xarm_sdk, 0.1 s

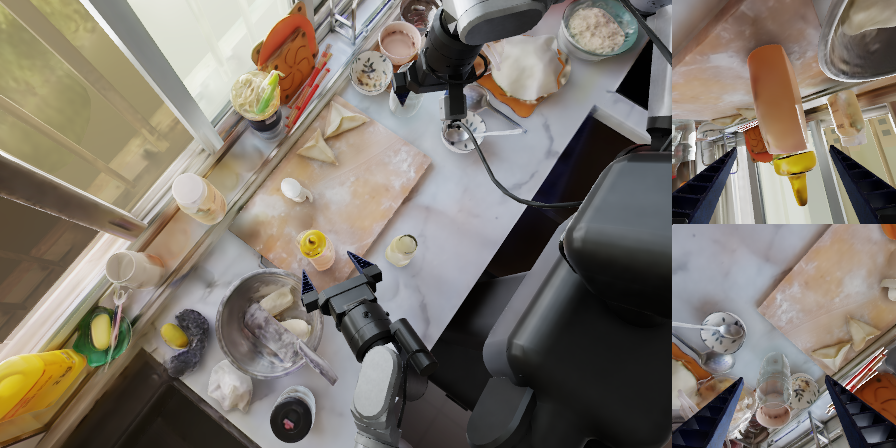R 395 -227 267, -3 6 -100, 71 70 2, 88. L 368 154 164, 72 -32 -61, 51 85 16, 103. Camera 296 225 1039, 12 -17 -98, -81 -58 0
right.set_servo_cartesian([395.5, -226.7, 266.8, 178.7, -3.8, 134.6])
right.set_gripper_position(725)
left.set_servo_cartesian([367.8, 153.7, 163.8, 165.3, 50.7, 137.6])
left.set_gripper_position(844)

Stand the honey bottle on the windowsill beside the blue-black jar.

right.set_servo_cartesian([395.5, -227.0, 266.8, 178.8, -3.7, 134.5])
right.set_gripper_position(728)
left.set_servo_cartesian([361.0, 151.7, 155.3, 180.2, 57.9, 160.2])
left.set_gripper_position(846)
